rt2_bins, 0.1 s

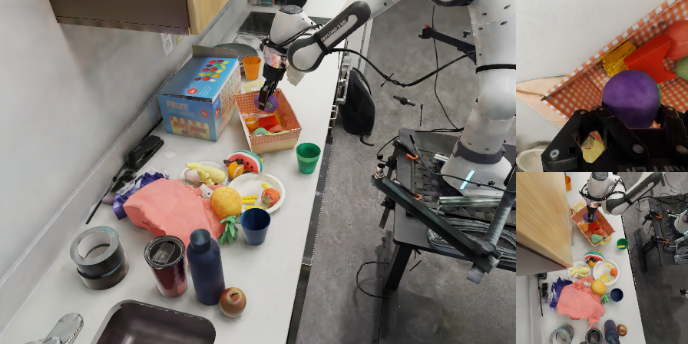R 692 -65 95, 22 1 -98, 9 100 3, 58. Camera 378 1057 850, 21 -70 -68, -96 -29 -1

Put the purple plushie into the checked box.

0 128 128 123 128 128 128 204
